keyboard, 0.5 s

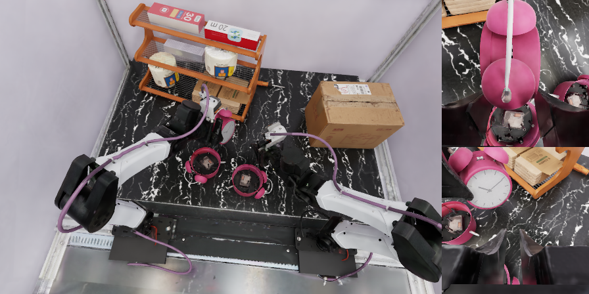R 130 722 381, -47 25 85, 87 -2 49, 16. L -12 752 436, 59 60 55, 77 -21 -60, 57. Camera 882, 1 89 45, 100 -1 0

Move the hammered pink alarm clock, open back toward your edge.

R> d36 f26 s9 k18 e3 l8 L> a64 r4 w11 k3 q20 l1 x40
